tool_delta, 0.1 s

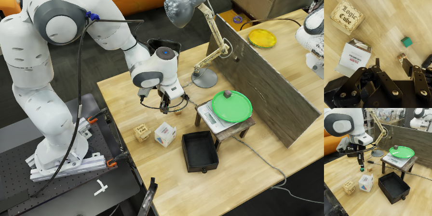R 18 967 680, 2 100 3, 25 -3 97, 53. Camera 1103, 0 82 57, 100 0 0

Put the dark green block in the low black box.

R513544521503502458501
